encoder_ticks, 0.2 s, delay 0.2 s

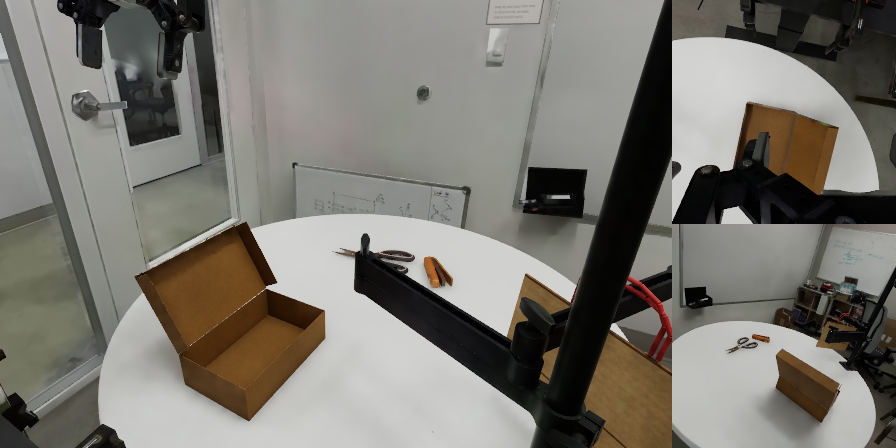R joints 2 -17 -3 -140 0 108 -12, 372 0 437, -25 3 -97, -19 98 8, 87. Camera 108 -379 473, 79 45 -42, 49 -87 0
2067,1851,2018,457,2054,3277,1916,87

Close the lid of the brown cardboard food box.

2075,1908,2043,364,2069,3512,1982,87
